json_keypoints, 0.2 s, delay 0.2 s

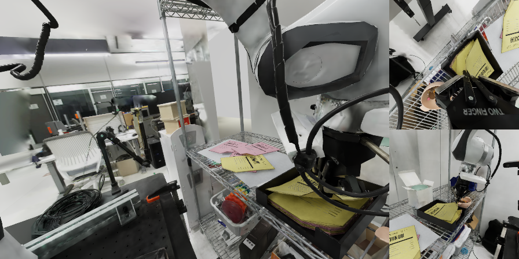R 629 -122 103, 14 20 -97, 63 74 25, 2. Camera 308 -266 342, 32 92 -23, 92 -36 -16
{"arm": {"points": [611.7, -146.6, 219.2, 621.9, -130.7, 100.2, 636.0, -114.2, 105.7]}}

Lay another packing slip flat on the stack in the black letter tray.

{"arm": {"points": [603.5, -151.4, 191.0, 616.9, -134.5, 72.5, 629.7, -119.7, 77.8]}}
